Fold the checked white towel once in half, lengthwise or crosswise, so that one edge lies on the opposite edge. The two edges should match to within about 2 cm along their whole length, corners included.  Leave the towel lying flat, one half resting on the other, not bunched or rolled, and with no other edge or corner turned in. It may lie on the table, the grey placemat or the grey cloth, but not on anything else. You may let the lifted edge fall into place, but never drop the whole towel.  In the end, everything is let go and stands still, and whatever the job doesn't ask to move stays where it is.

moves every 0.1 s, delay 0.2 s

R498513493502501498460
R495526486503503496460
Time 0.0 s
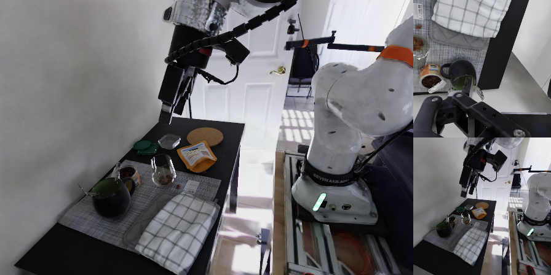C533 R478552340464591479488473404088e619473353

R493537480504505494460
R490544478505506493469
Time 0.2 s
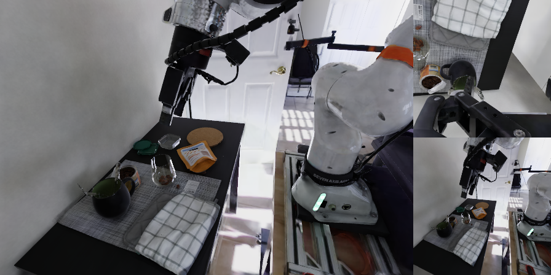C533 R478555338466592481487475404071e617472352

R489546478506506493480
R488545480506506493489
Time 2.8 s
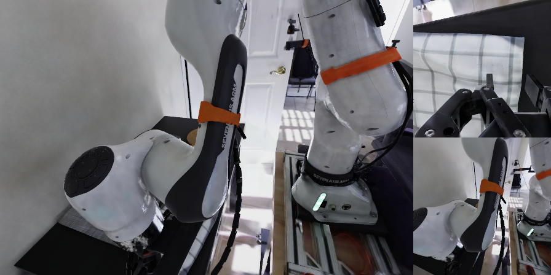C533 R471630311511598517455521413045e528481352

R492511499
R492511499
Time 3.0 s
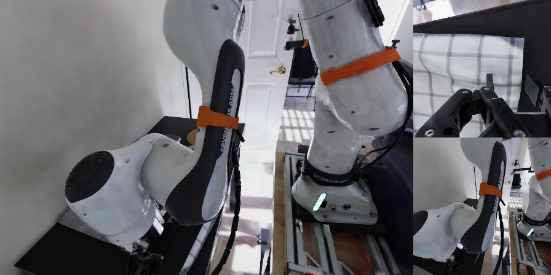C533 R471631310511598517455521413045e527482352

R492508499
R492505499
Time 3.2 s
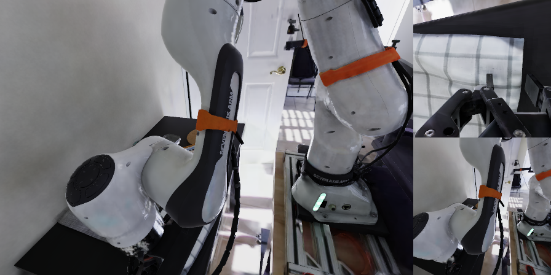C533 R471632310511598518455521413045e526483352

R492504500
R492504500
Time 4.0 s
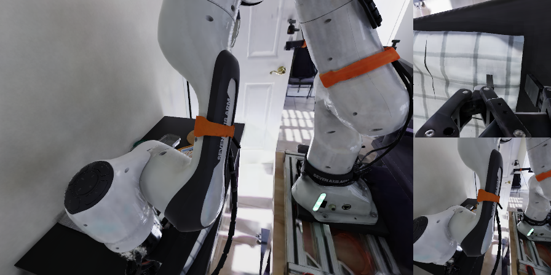C533 R469633310510598519454521414045e525484351

hold
hold
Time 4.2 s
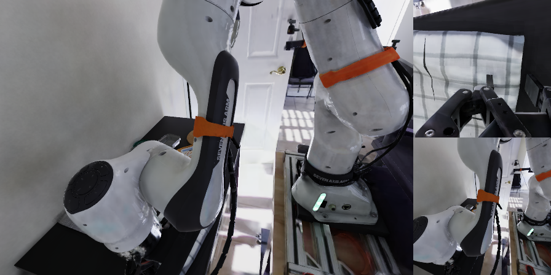C533 R469633310510598518454521414045e525484351

hold
R501493500
R501487500
R501481500
R502475500
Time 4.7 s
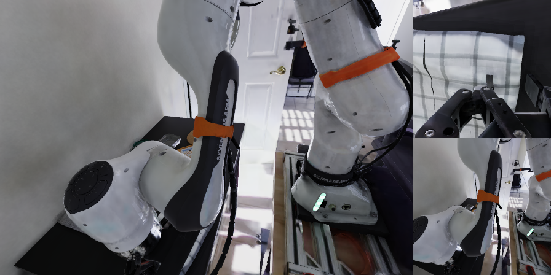C533 R468633310509598518454521414045e525484351

R500476502500502499500
R500479504500504498500
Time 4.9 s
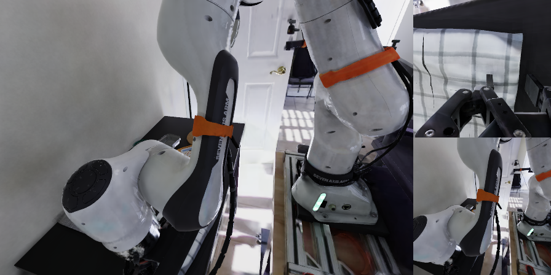C533 R467632310508598518454520414045e525484351

R502488505501503498500
R505496506501502497500
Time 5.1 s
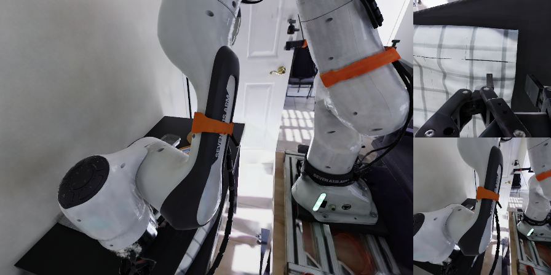C533 R465630310507598517452519414045e526483351

R507500505501501497500
R508500504501501497500
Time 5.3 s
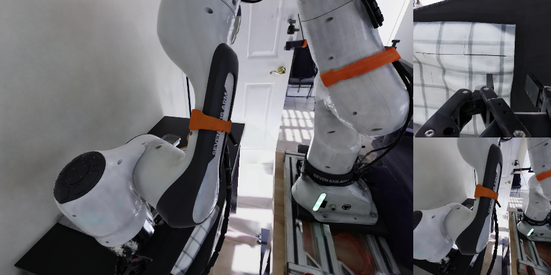C533 R465630310507598517451519415045e526483351

R507502502501501497500
R506503502
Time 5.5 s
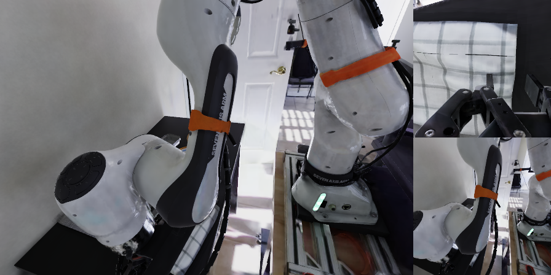C533 R465631310508598517451519415045e526483352

R505504501
R505505501
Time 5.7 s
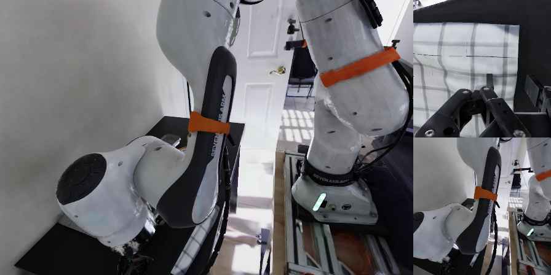C533 R465632311509598517451519415045e525484352

R505504500
R505502500
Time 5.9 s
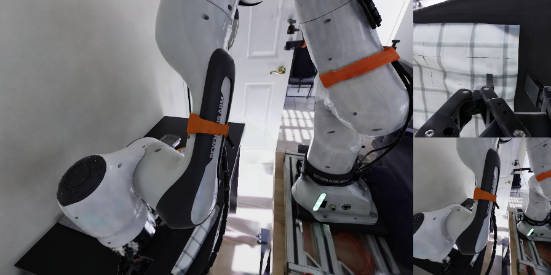C533 R466633311509598517451520415045e524484352

R505501500
R505501500
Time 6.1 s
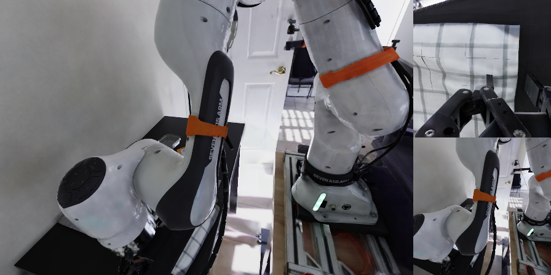C533 R466633311509598517451520415045e524485351

R505501500
R505501501
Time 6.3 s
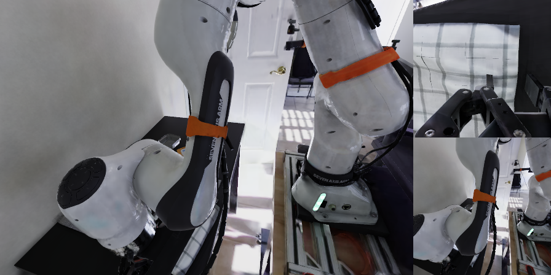C533 R466633311510598518451520415045e524485351

R504500501
R504500501
R504500501
R504500501
R504500501
R504500501
R504500501
R503500501
R503500501
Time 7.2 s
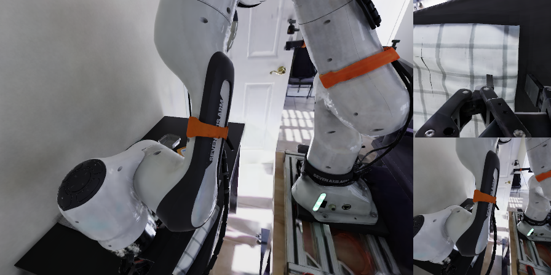C533 R466633311510598518451521415045e524485351

R502500501
R502500501
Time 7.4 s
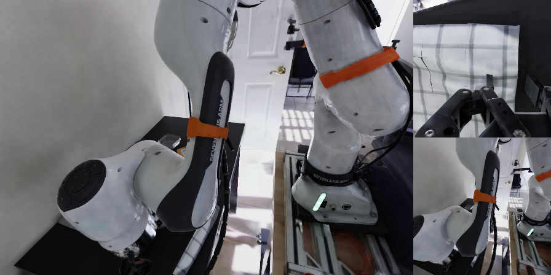C533 R466633311510598518451521415045e524485351

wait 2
R504500499500498500460
R507500497500497500460
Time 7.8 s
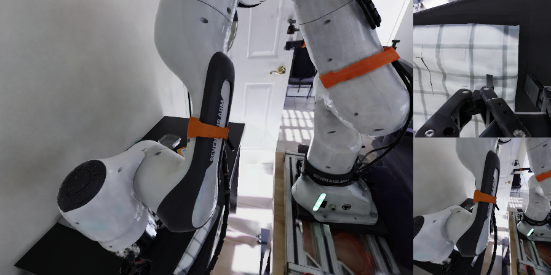C533 R467633311510598518451521415043e524485351

R506499496499497500460
R503499495499497501469
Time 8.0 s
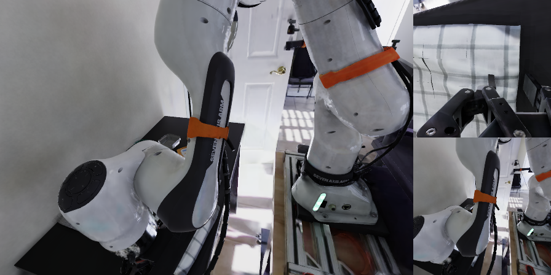C533 R468634312511597520451523416026e524485351

R501488494496497503480
R502478498494497504490
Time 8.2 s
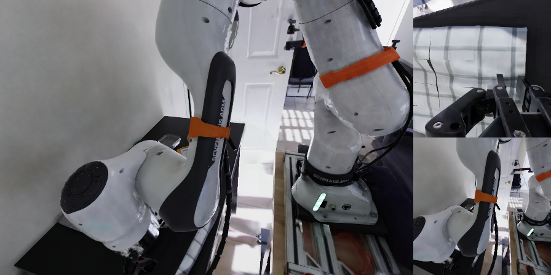C533 R468633311511597520452522415011e525484351

R503469502491498505490
R503462505489498506490
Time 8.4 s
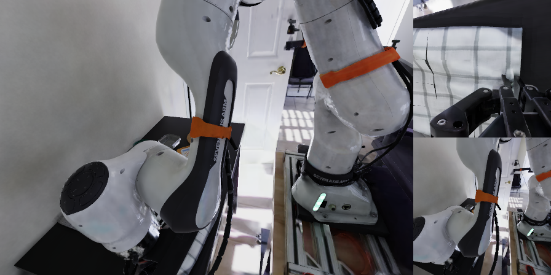C533 R469632311510598518452521415010e526483351

R502458511489498508490
R502456515489497509490
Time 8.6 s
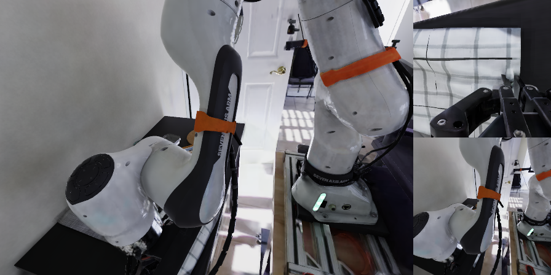C533 R470629311510599513451516414010e530480353

R500465513492497508490
R498473510496497507490
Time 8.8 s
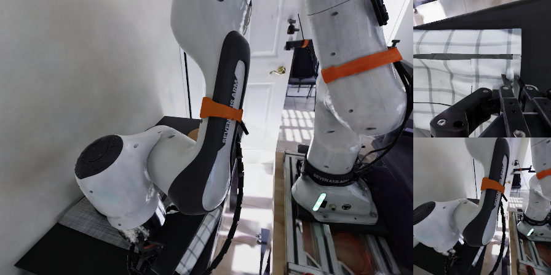C533 R471625313508599507451510413010e535476354

R496481505498497505490
R494486500498497504490
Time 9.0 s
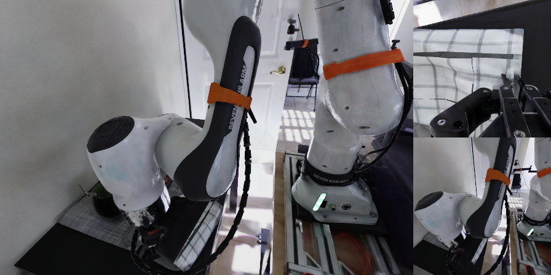C533 R472623314506600506451509413010e537475355

R493488498498498504491
R491489499498498504491
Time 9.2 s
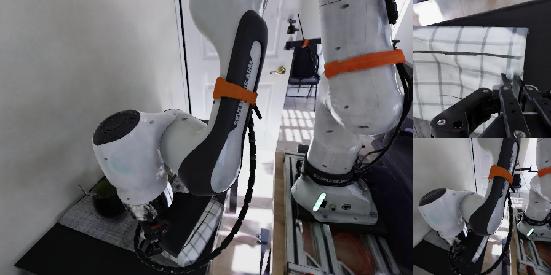C533 R473622315506600506452508413010e539474354

R492490500498498504491
R494492501499499503491
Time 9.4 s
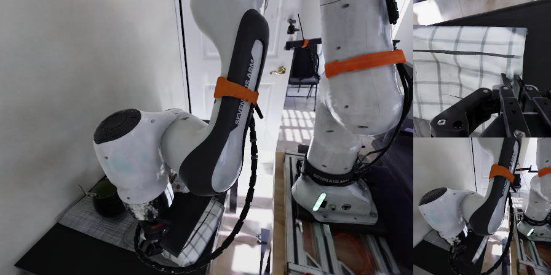C533 R472621314504600505452507412010e540473354

R497495501
R499498500
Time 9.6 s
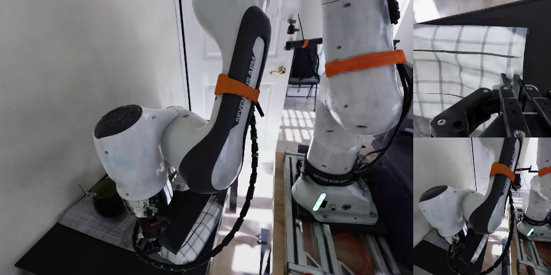C533 R471619315502600505453505412010e541473354

hold
hold
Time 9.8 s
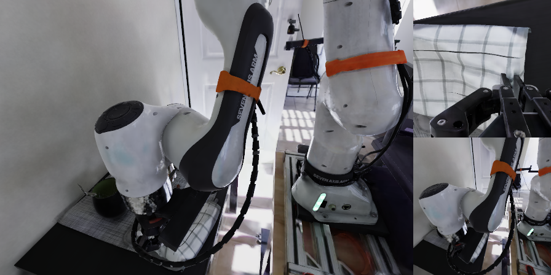C533 R470619315502600505453505412010e542472354

hold
hold
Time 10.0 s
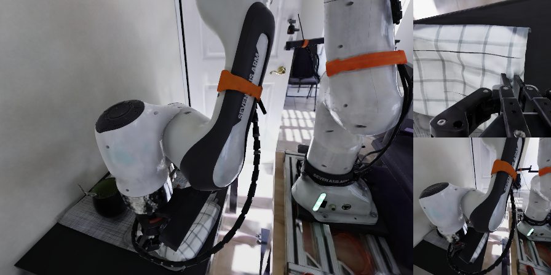C533 R471619315502600505453505412010e542472354

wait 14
R505486514494500503491
R511473527488500506491
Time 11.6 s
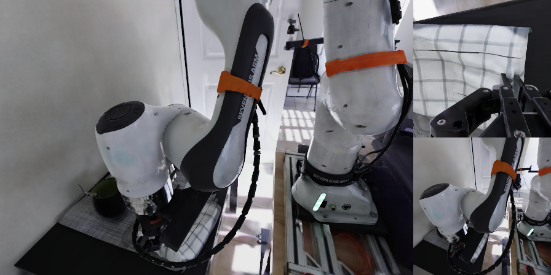C533 R471619315502600505453505412010e542472354

R512473531491499506491
R519473544493498509491
